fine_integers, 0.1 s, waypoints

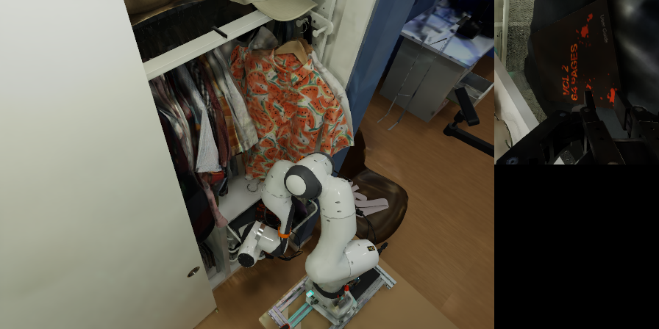R 393 1 -47, 41 -64 -65, -32 57 -76, 27. Camera -71 483 1409, 45 -37 -81, -64 -77 0
39337,57,-4671,-7034,25511,-11597,2682

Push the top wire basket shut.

38569,-438,-3147,-8010,25514,-11477,2645
